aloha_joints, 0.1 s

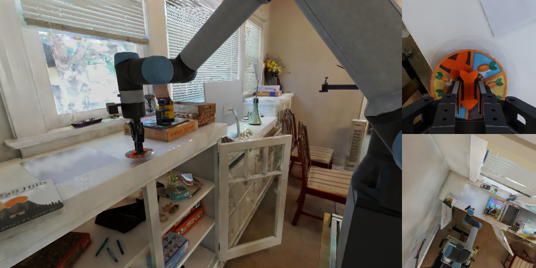R joints -180 -53 88 -125 -90 -64, 676 131 45, 0 0 -100, 89 -45 0, 19. Camera 134 534 270, 54 -79 -28, -83 -56 -4
[-3.147, -0.924, 1.538, -2.181, -1.572, -1.112, 0.22]

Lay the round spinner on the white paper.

[-3.140, -0.931, 1.510, -2.154, -1.572, -1.107, 0.00]
